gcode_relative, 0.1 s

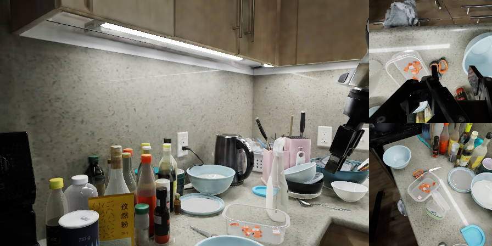R 507 -48 267, 28 19 -94, -35 93 8, 45. Camera 180 486 409, 89 -45 -9, -45 -89 0

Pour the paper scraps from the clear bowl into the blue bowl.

G91 G1 X17.5 Y3.1 Z-17.2 A-0.2 B-1.9 C2.1 S46.3
